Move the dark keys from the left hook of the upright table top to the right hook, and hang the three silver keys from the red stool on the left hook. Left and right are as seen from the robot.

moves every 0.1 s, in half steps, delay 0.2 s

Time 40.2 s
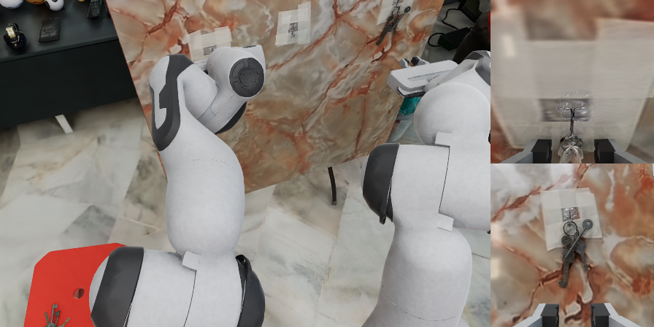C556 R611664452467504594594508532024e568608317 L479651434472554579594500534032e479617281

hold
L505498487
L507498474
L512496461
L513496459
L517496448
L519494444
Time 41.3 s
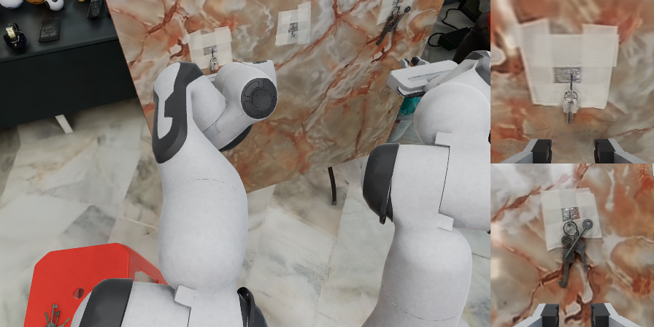C556 R611664452467504594594508532024e568608317 L485649419472554579594500533032e479609267

L510496473
L507496479
L503496486
L505498487
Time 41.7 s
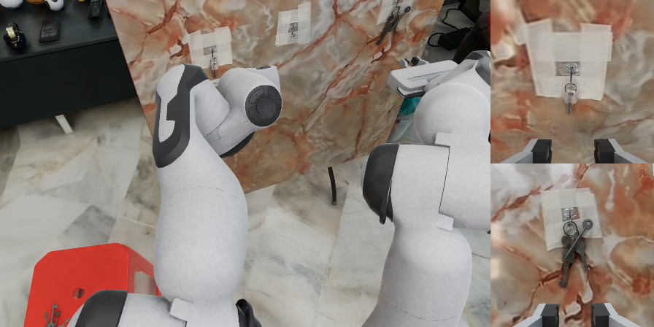C556 R611664452467504594594508532024e568608317 L486649414472554579594500534032e479606264

L503498486
L503498486
L505496487
L504496493
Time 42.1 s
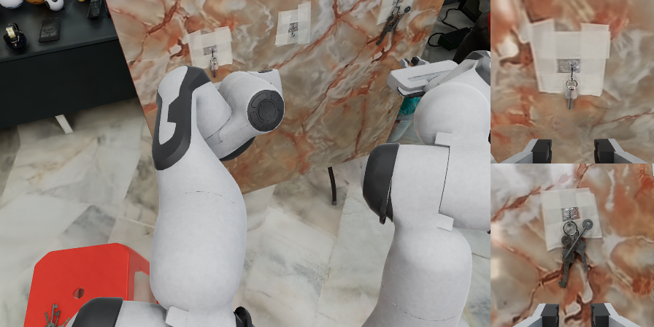C556 R611664452467504594594508532024e568608317 L487649412472554579594500534032e478605262

hold
hold
hold
hold
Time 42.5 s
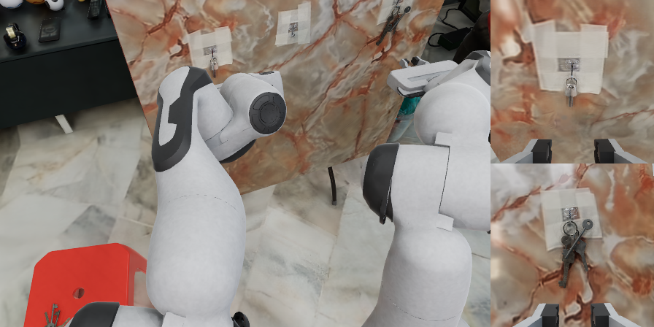C556 R611664452467504594594508532024e568608317 L487649410472554579594500534032e478605260

hold
hold
hold
hold
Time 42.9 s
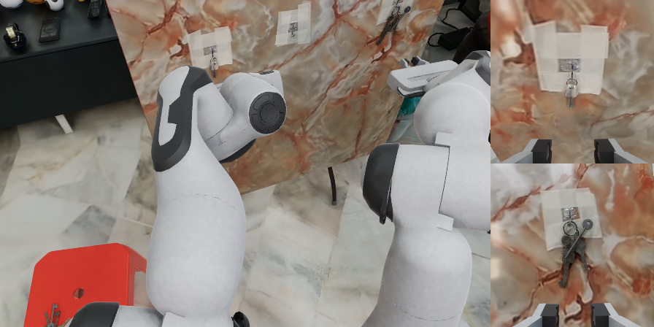C556 R611664452467504594594508532024e568608317 L487648410472554579594500534032e478605260

hold
hold
hold
hold
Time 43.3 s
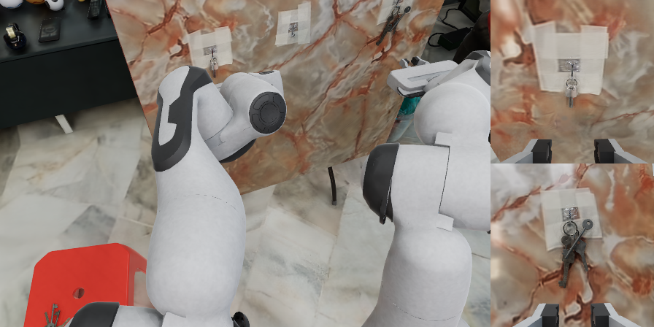C556 R611664452467504594594508532024e568608317 L487648410472554579594500534032e478605260

hold
hold
hold
hold
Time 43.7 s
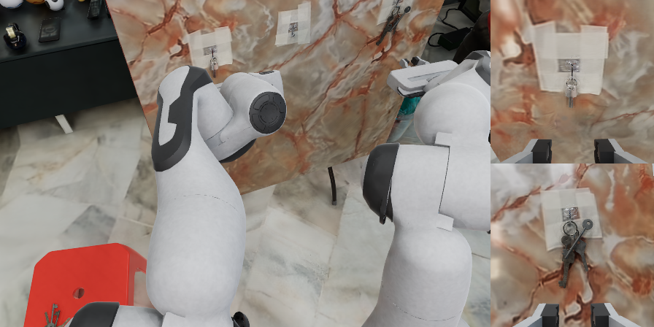C556 R611664452467504594594508532024e568608317 L487648410472554579594500534032e478605260

done
